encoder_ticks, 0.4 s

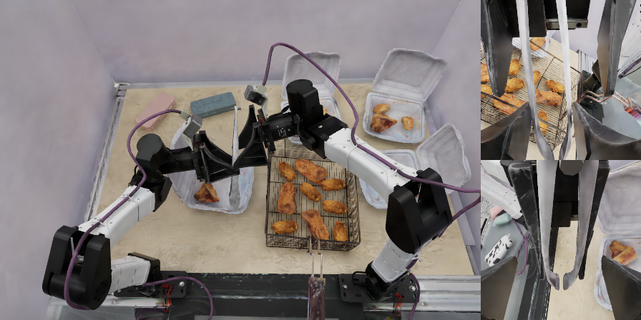R joints 33 97 79 -2 -67 12, 259 59 294, -22 96 -14, 85 12 -52, 88. L joints -15 71 35 40 66 -33, 244 69 264, 16 -99 2, -85 -12 50, 39. Camera -157 3 986, 50 6 -87, 3 -100 -5
2428,3153,2944,2024,1281,2187,88,1875,2857,2442,2499,2800,1669,39

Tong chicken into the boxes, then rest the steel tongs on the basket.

2440,3176,2968,2040,1302,2214,88,1875,2857,2442,2499,2800,1669,29
